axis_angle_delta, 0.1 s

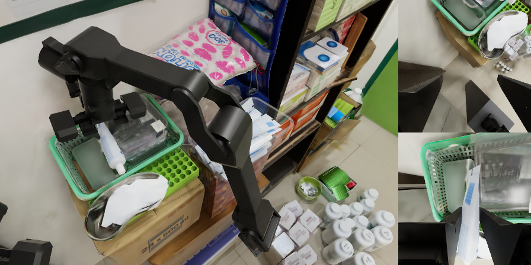R 370 -61 169, 17 13 -98, -11 -98 -15, 21. L 212 160 200, 30 -29 -91, -71 -71 0, 86. Camera -60 -5 657, 48 -38 -79, -62 -78 0

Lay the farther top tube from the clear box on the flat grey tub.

right position: 3.3 2.9 -2.0; rotation: -0.48 -0.16 0.86 6.9; gripper: 0.0
left position: 0.0 0.0 0.0; rotation: -0.54 0.23 -0.81 0.1; gripper: 8.6
